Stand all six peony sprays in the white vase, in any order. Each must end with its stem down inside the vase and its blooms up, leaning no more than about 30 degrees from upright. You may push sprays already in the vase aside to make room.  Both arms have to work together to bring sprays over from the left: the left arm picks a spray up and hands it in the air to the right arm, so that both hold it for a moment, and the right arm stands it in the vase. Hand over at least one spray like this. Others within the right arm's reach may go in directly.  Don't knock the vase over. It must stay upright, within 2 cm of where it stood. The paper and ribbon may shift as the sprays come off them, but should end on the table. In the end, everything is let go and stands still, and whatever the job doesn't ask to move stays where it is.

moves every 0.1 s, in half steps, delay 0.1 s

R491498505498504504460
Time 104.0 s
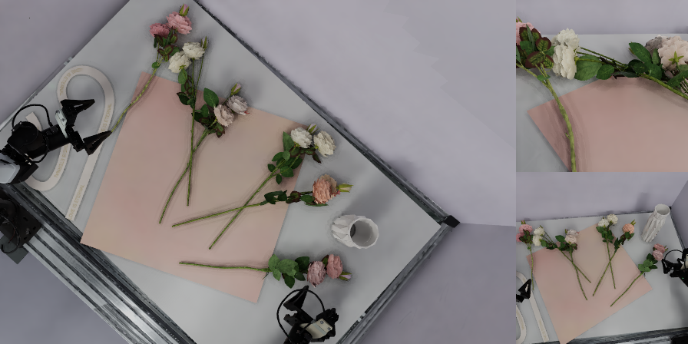C585 R541825194551549571428479566095 L398814314586524546549488414095

R484498509495508507460
R465494517489516518460
R449482530485524523483
R443470538482534528489
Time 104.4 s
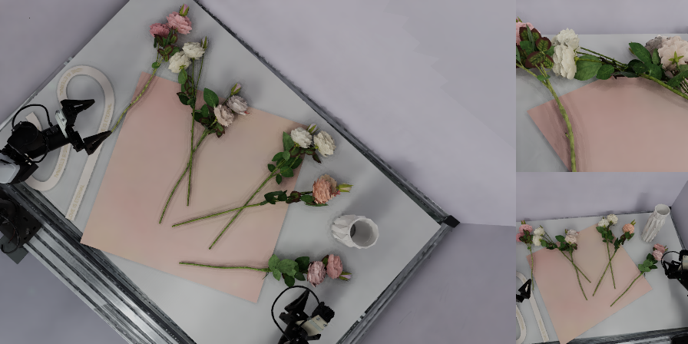C585 R536827195549555568430479568046 L398814314586524546549488414095

R445470537479542531500
R447484521473548536500
R450498506467552538500
R456502495466554540500
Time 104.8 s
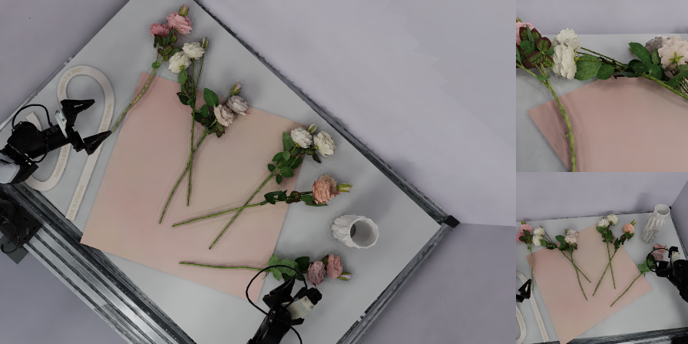C585 R525822205547567558441476577040 L398814314586524546549488414095

R461504491464554538500
R461514486463552540500
R459516480460550539500
R456510479461548538500
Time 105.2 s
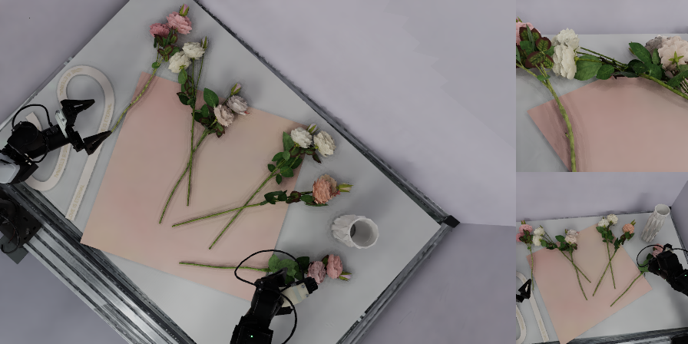C585 R519820209543581539462477590040 L398814314586524546549488414095

R456504482463546537500
R455500484463546537500
R449500483461544538500
R447506484464542538500
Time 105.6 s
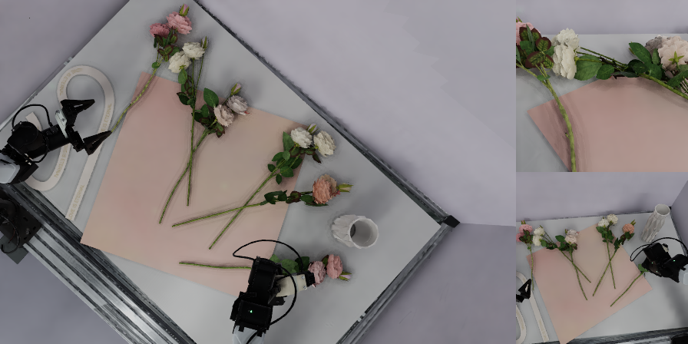C585 R514820212534592520484485598040 L398814314586524546549488414095

R446510480464538538500
R460534474471530530500
R473548471475522524500
R481544472482514516500
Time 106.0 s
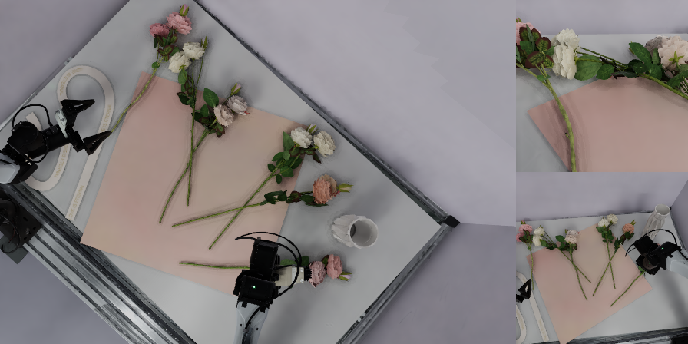C585 R509823214521598505500495600040 L398814314586524546549488414095

R492540478487510509500
R497538481491506505500
R500538484491506502500
R503540485493504501500
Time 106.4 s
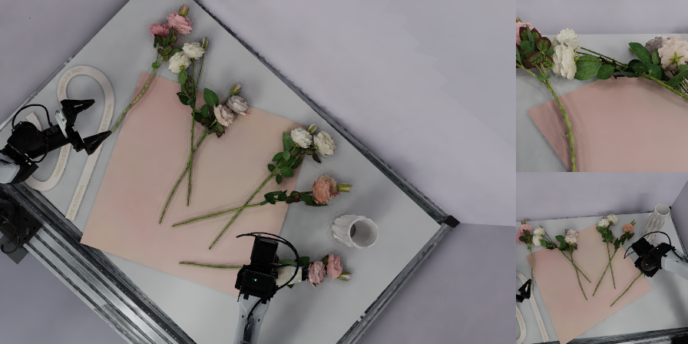C585 R508828213517599501503499600040 L398814314586524546549488414095

R504538486494504502500
R504530486496504501500
R505526488496504501500
R507526489496504501500
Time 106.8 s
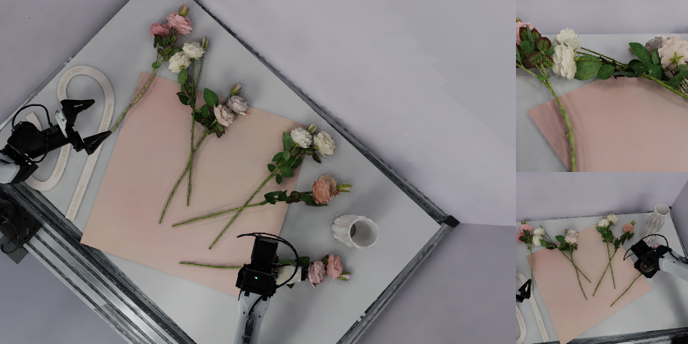C585 R508832213517599500504499600040 L398814314586524546549488414095

R505528488494504502500
R505528485493504501500
R504522483493504501500
R503516485493502501500
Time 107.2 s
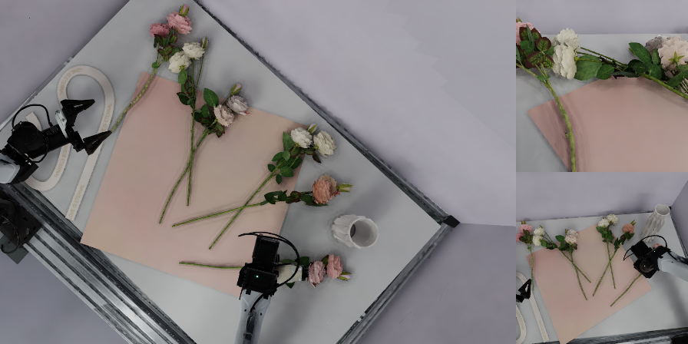C585 R508835213517599501504499600040 L398814314586524546549488414095

R503510485493502501500
R503510485493502501500
R501510483493502501500
R501510483493502501500
R501508483493502501500
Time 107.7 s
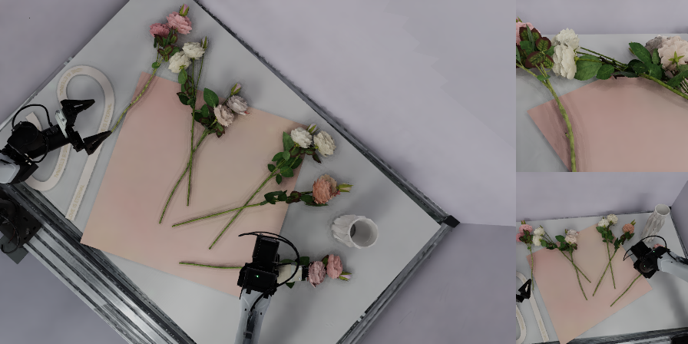C585 R508836213517599500504499600040 L398814314586524546549488414095

R501506486493502501500
R501502489
R499500490
R499498493
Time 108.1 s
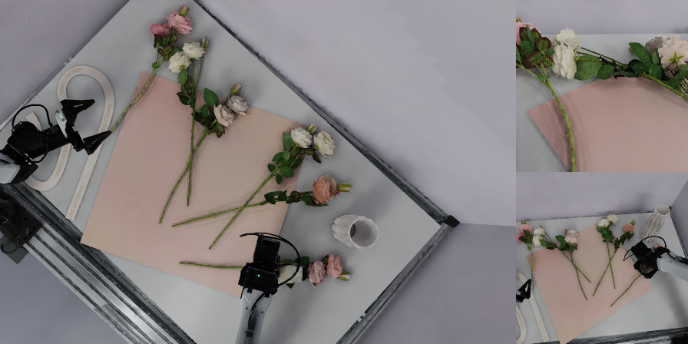C585 R509837212516599499505501600040 L398814314586524546549488414095

R499498496
hold
hold
R503496503
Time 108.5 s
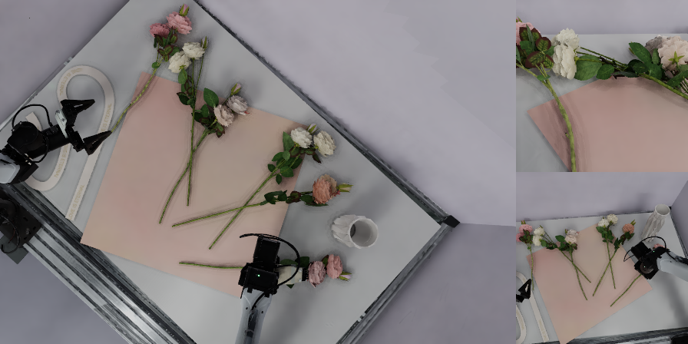C585 R508837211516599497505502600040 L398814314586524546549488414095

R503498503
R503498503
R503498503
R503498503
R503498503
R501498504
R501494504503500500460
R501492504503500500460
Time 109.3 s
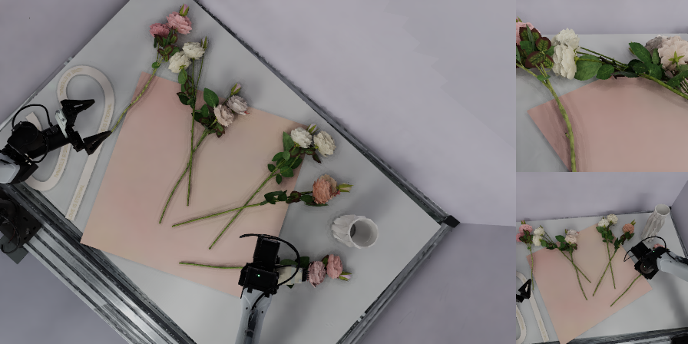C585 R508837211516599496505503600032 L398814314586524546549488414095

R501492504503500500477
R501490504
R500476503
R500462500
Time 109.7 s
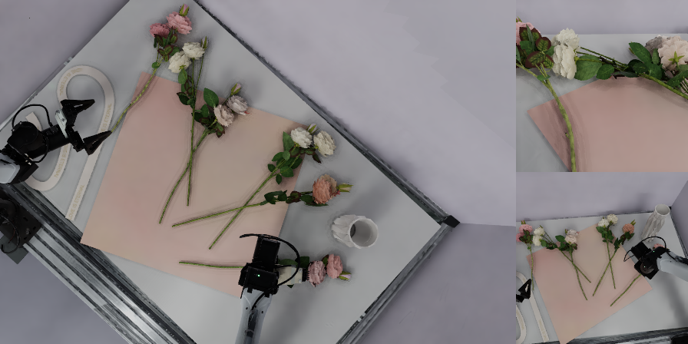C585 R508837211516599496505503600002 L398814314586524546549488414095

R500422500505498496499
R501384504509496492499
R504342517519492479499
R508316528527486470499
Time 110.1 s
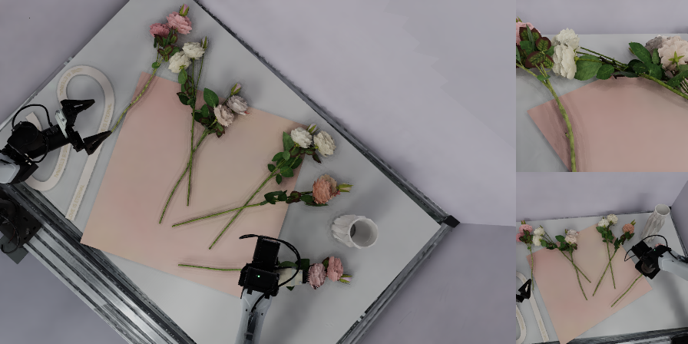C585 R509831210517598495505504600002 L398814314586524546549488414095

R504356520522488473499
R503362521521484469499
R505366522520482465499
R508346528522478458499
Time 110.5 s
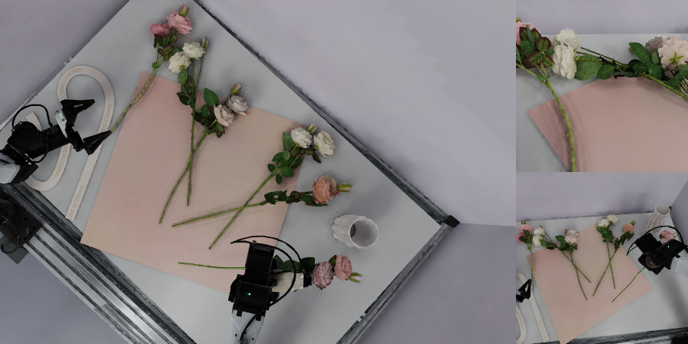C585 R510812213529595506502493600002 L398814314586524546549488414095

R508318538531474453499
R508350528526480462499
R511350525524480461499
R512352524523480459499
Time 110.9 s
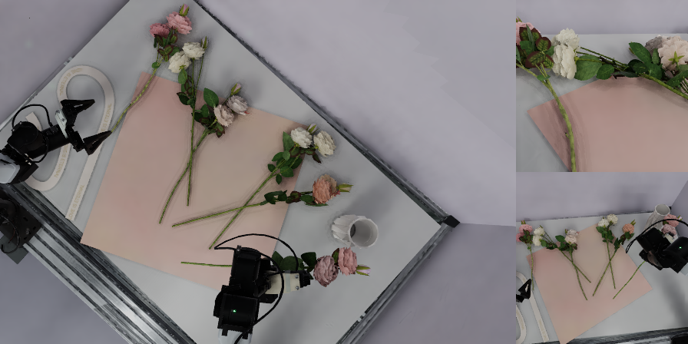C585 R511792218544588520492482598002 L398814314586524546549488414095

R510334531525478455499
R505358525524480464499
R507344523527480461499
R514342522527480458499
